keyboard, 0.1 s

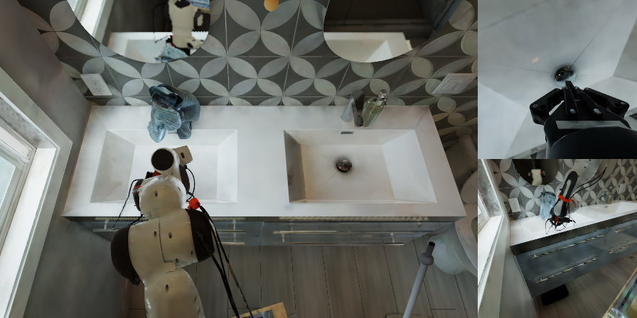R -279 1165 579, -10 91 40, -93 -23 30, 0. Camera 1098, 0 89 46, 100 0 0

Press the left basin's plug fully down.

> f4
